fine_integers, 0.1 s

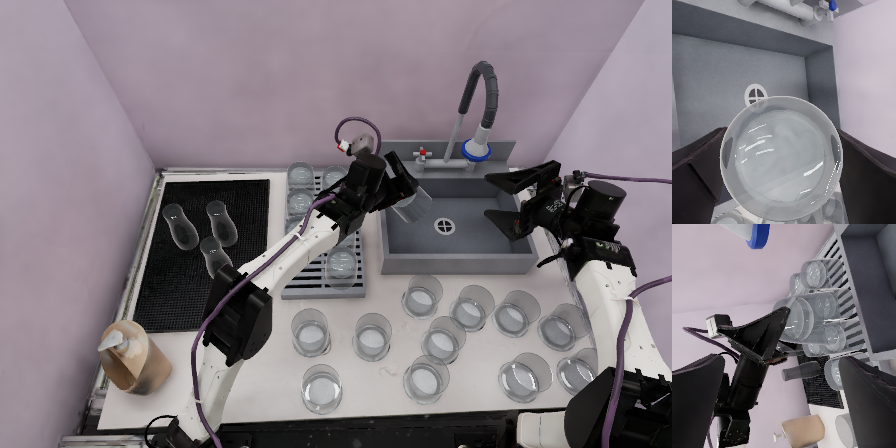R 422 -279 306, 84 45 -30, -20 -25 -95, 85. L 506 -109 230, 77 -50 -39, -10 -70 71, 71. Camera -85 46 934, 57 -1 -82, 0 -100 1
42186,-27880,30648,-17386,9003,-8176,8482,50588,-10865,23020,21172,3186,10604,7136

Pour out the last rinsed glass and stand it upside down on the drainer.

42185,-27879,30644,-17386,9004,-8175,8520,49243,-5529,24811,21912,1318,11968,3006
